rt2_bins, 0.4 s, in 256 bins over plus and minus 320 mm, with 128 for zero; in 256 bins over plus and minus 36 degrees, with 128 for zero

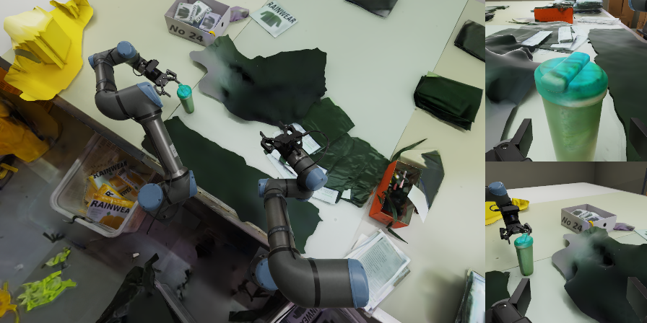R 488 -10 388, 46 85 -26, 88 -48 0, 88. L 539 578 151, -1 -95 -31, -100 1 0, 88. Camera 14 -164 1334, 29 17 -94, 52 -86 0

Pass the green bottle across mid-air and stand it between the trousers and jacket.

0 127 126 130 128 128 128 0 128 131 131 128 128 128 0
